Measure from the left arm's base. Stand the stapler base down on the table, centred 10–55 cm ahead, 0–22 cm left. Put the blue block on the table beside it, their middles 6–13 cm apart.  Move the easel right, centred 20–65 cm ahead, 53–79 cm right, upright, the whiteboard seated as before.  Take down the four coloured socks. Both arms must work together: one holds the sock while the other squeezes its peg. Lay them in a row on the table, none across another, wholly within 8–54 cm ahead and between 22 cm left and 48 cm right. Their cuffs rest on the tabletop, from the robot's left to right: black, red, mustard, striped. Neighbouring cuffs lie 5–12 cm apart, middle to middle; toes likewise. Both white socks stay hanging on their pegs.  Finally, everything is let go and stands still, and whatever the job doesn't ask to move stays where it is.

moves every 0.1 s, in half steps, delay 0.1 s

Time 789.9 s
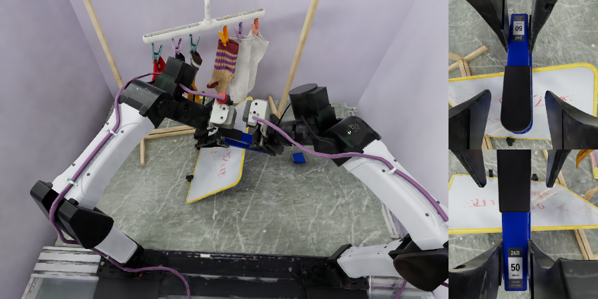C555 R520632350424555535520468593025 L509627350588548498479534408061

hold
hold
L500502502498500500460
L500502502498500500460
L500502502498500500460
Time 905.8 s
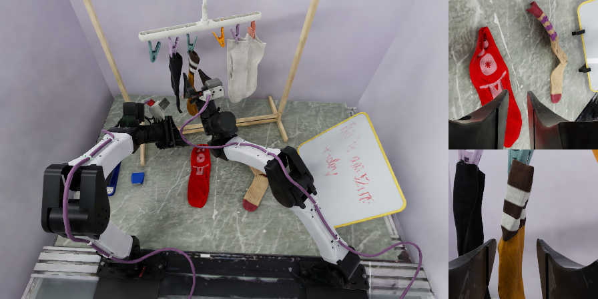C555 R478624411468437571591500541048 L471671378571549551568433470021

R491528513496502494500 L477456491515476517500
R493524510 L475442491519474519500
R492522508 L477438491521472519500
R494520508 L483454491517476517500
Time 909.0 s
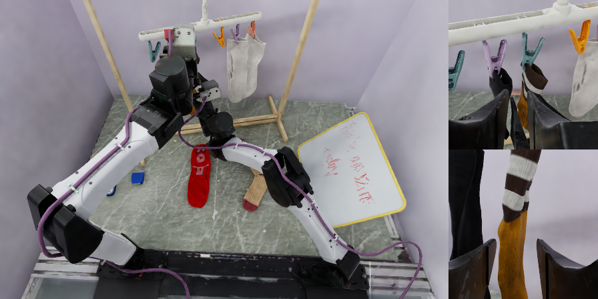C555 R476628413467440573592498540048 L476600395496491600600502504022

L510466505512490499500
R500496500 L512470505512492499500
R500496500 L512472505512492497500
R500496500 L510476499510492497500
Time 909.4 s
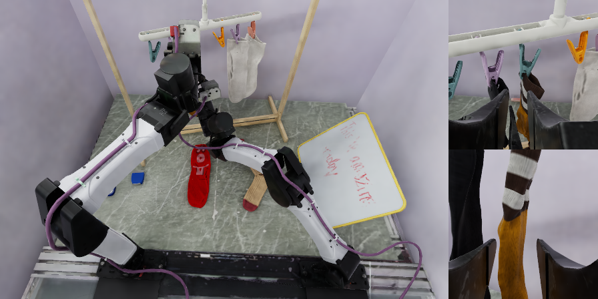C555 R476629413467440573592498540048 L478598396493488599600503507022

R500496500 L508478498508494498500
R500496500 L504480494506494496500
R500496500 L500480494506496496500
L502482494506496496500
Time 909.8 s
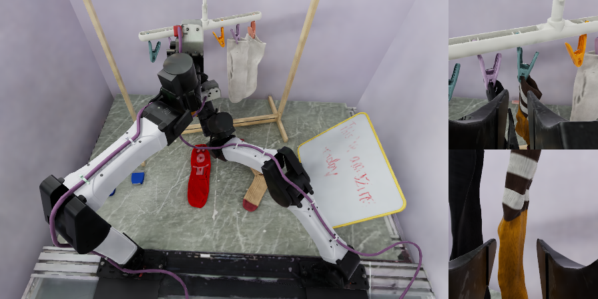C555 R476629413467440573592498540048 L479598397492487599600504509022

L502484494506496496500
L502484496506496496500
L502488498
R500496500 L500494500
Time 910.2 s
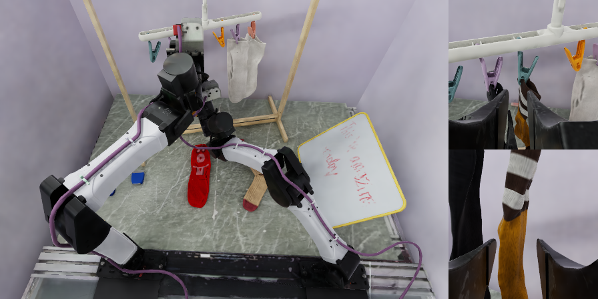C555 R476629413467440573592498540048 L479596396491485598599502510022

hold
L500504500
R500496500 L502506500
L502506500
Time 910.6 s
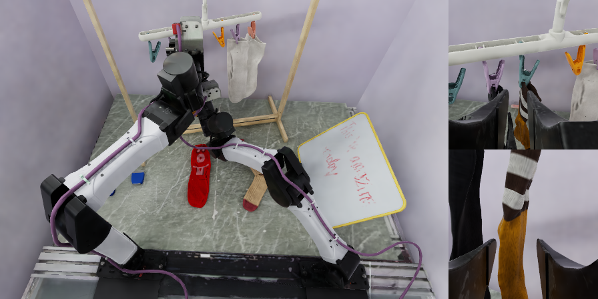C555 R476629413467440573592498540048 L478595396489483598599501511022

L502506500
L502506500
L502504500
L502506500
L502504500
L500504502
L500506502
L500504500
L500504500
L500504502
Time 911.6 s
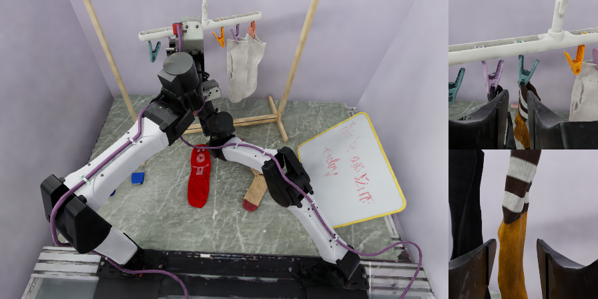C555 R476628413467440573592499540048 L479595396489483598599501511022

L500504502
R500502500500500500460 L500504500498500502525
R500502500500500500460 L500504500498500502525
R500502500500500500464 L500504500498502502519
R500502500500500500493 L500504500
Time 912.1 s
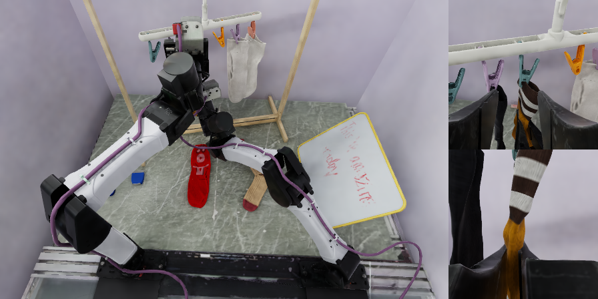C555 R476628413467440573592499540007 L479595396489483598599501511045

L500504500
L500504500
L500504500
hold
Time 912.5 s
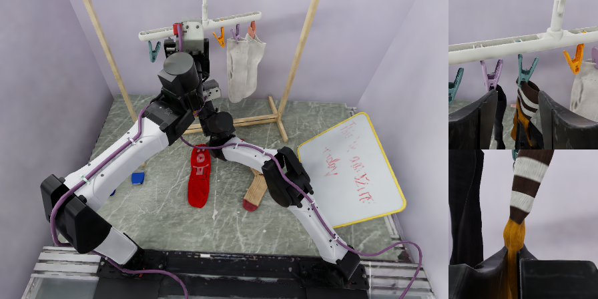C555 R476628413467440573592499540004 L479595396490484598599502510046

hold
hold
hold
hold
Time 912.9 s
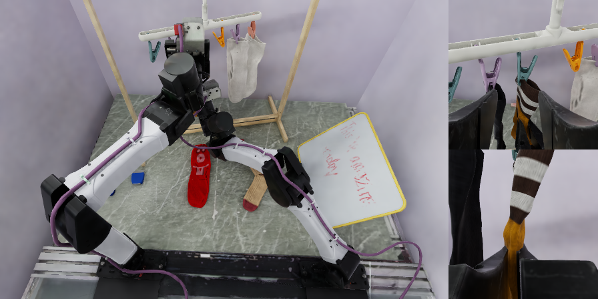C555 R476628413467440573592499540004 L479596396491484598599502510046

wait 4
L502506528
L503512552
L508514564
L506510572
L504496560506500494500
L501480548510500491500
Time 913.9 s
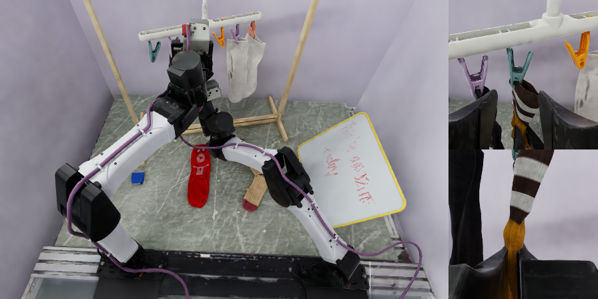C555 R476628413467440573592499540004 L481602404491488599599507510046

L498474538509500489500
L498474532509500489500
L496476530509500489500
L496478528510500491500
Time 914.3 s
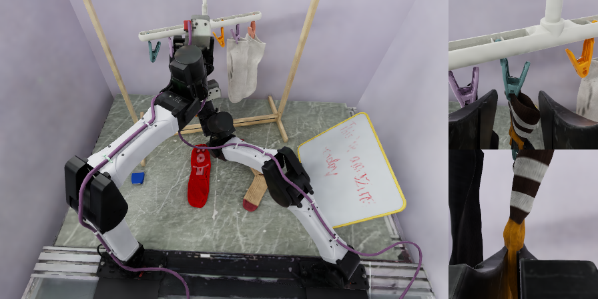C555 R476628413467440573592499540004 L481602410491488599599506510046

L496480528508500492500
L496478528508500492500
L496476528509500489500
L495478522508498492500
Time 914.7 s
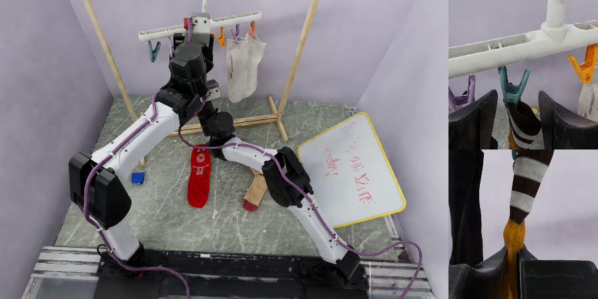C555 R476628413467440573592499540004 L481602412492488599599506509046

L497482516508498492500
L499482512508498492500
L497482510508500492500
L496480508508500492500
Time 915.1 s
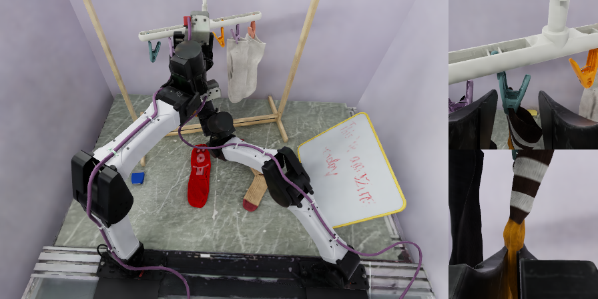C555 R476628413467440573592499540004 L480602414491487599599506509047

L496480508508498492500
L496480508508498492500
L496482506506498494500
L496490502504498496500
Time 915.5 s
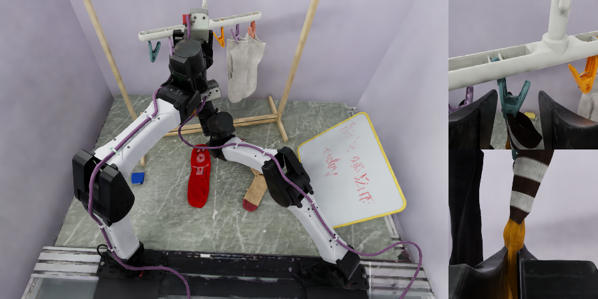C555 R476628413467440573592499540004 L480601415491486599599504509047

L496494500
hold
hold
hold
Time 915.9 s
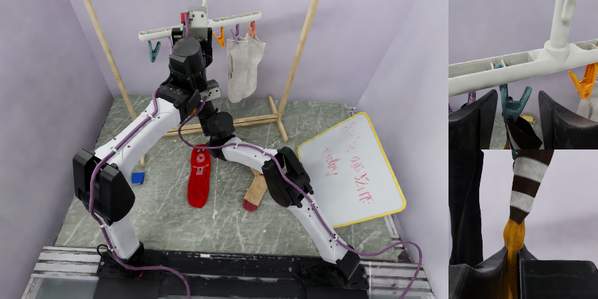C555 R476628413467440573592499540004 L480599415491484598600502510047

hold
L494502498500500500460
L492502498500500500460
R500504500 L488502497500500500464
R498506498 L492504496498502500484
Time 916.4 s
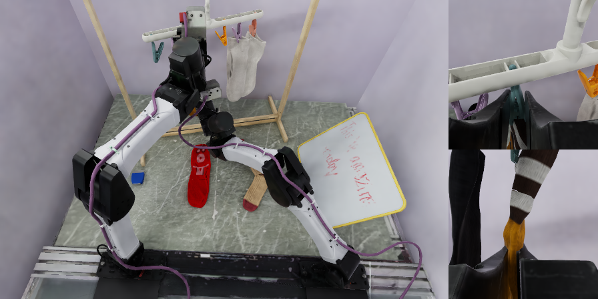C555 R477628414468440573592499539004 L479599416490484598599502511016

R496506498 L494504494498502502485
R498506498 L496504494498502502485
R496506498 L496506494
R496506498 L496506494
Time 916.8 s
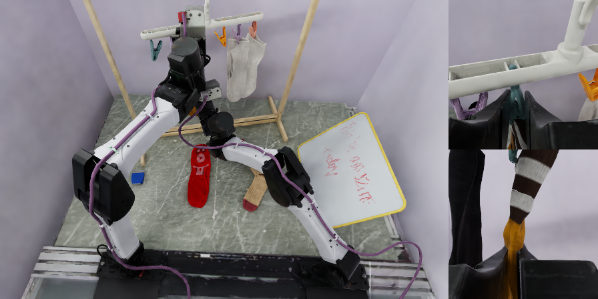C555 R477628414468439573592499539004 L479599416489484598599501511016

R496506498 L496506494
R496506500 L498506494
R496506500 L498506492
R496506500 L494504492
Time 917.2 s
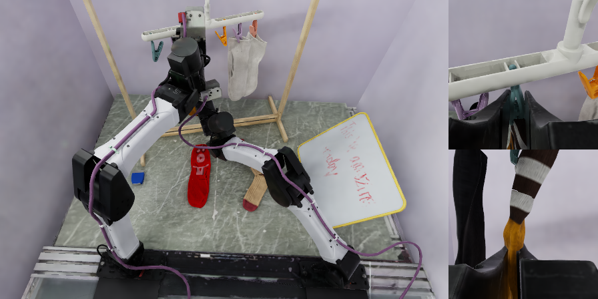C555 R477628414468439573592499539004 L479599416491483598600501510016

R496506500 L494502494
R496506498 L494502496
R496506498 L496506500
R498506500 L498506500
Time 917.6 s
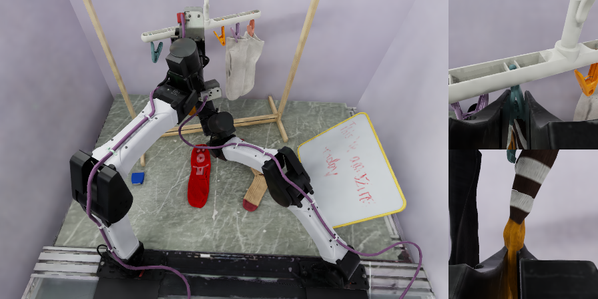C555 R477628414468439573592499539004 L479599415491483598600501509016

R498506500 L498506500
R498506500 L498504500
R498504500 L498504500
hold
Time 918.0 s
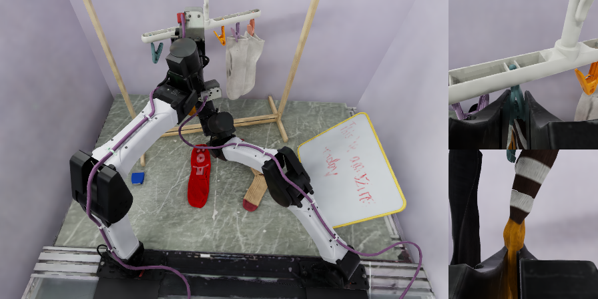C555 R477628414468440573592499539004 L479599415491484598600501509016

hold
hold
hold
hold
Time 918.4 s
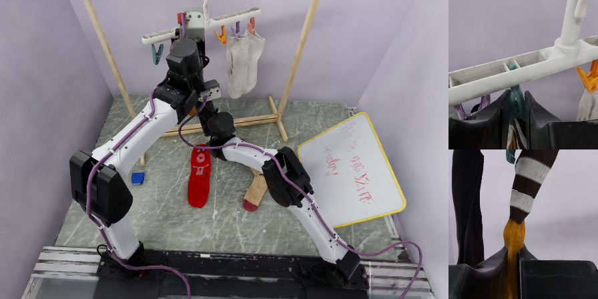C555 R477628414468440573592499539004 L479600415491484598600502509016

hold
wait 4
R498512500
R498522500
R502524492
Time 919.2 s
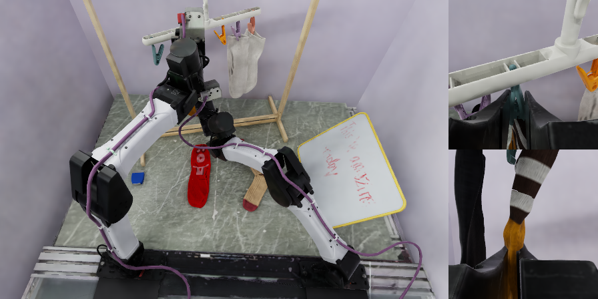C555 R477628413468440573592499540004 L479600415491485598600502509016

R505526486
R516522469496500498497
R526502458494500500497
R533470450
